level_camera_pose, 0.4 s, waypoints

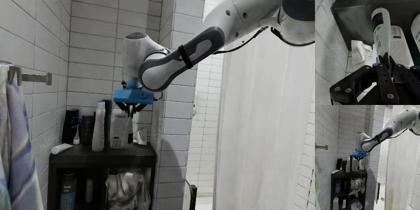R -108 110 758, -7 82 57, -99 0 -12, 8. Camera 289, 1 7 100, 100 -9 0
R473527440493582557401500488008

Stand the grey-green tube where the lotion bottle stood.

R486526446516581556404500527000
